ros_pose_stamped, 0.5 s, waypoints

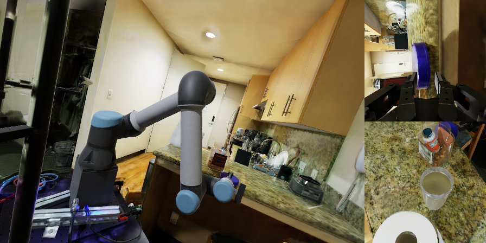R 572 -343 16, 89 37 -26, -24 -10 -96, 31. Camera -222 -683 368, 69 71 -12, 71 -64 28
pose: {position: {x: 0.5723, y: -0.3431, z: 0.0159}, orientation: {x: -0.660, y: 0.443, z: -0.335, w: 0.506}}
gripper: {position: 0.0307}

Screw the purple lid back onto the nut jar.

pose: {position: {x: 0.5877, y: -0.3382, z: 0.0162}, orientation: {x: -0.659, y: 0.442, z: -0.337, w: 0.507}}
